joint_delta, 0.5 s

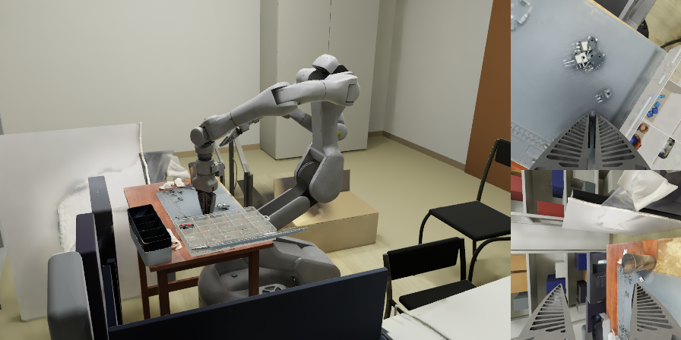R joints -128 17 10 -168 96 -20 -56, 431 -244 241, 93 1 -38, -38 -3 -93, 119. L joints -12 20 129 -63 -14 -19 -60, 573 127 12, 0 1 -100, -56 83 0, 8. Camera 949 1755 809, -32 -88 -34, -94 34 0

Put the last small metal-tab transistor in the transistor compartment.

L450526495449481510469493
